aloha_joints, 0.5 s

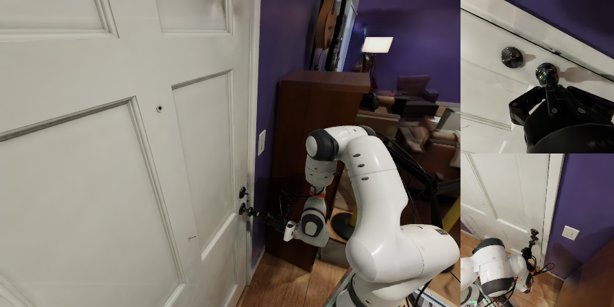R joints -29 47 1 -141 127 85 61, 520 -31 -185, 91 41 0, 17 -37 -92, 5. Camera 20 498 609, 68 -53 -51, -63 -78 -3
[-0.508, 0.812, 0.012, -2.460, 2.222, 1.486, 1.060, 0.05]

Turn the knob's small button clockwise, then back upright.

[-0.382, 0.819, -0.090, -2.461, 2.266, 1.420, 0.082, 0.00]
